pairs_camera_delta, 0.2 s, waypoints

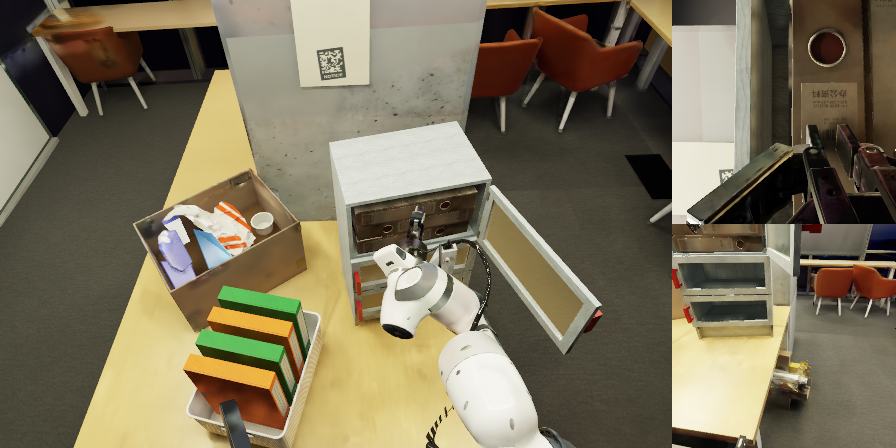R 215 -27 1157, 26 -74 62, 8 66 75, 18. Camera 1389, -7 -67 -74

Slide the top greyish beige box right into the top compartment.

position x=+0 y=+0 z=+5 rotation rx=-0.7 ry=-0.2 rz=-0.1 grip=+1
